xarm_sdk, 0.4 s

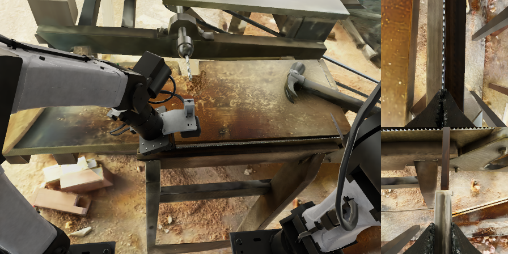R 138 -426 50, 54 -2 -84, -3 -100 1, 15. L 234 -2 40, 0 -41 -91, -100 -5 2, 2. Camera -86 5 585, 57 -9 -82, -8 -100 5
right.set_servo_cartesian([137.5, -425.6, 50.4, 179.4, -33.0, -1.2])
right.set_gripper_position(135)
left.set_servo_cartesian([233.7, -2.3, 39.5, 178.4, -24.2, -86.6])
left.set_gripper_position(22)

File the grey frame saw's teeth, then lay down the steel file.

right.set_servo_cartesian([97.9, -410.1, 28.7, 180.5, -28.3, 2.0])
right.set_gripper_position(0)
left.set_gripper_position(0)
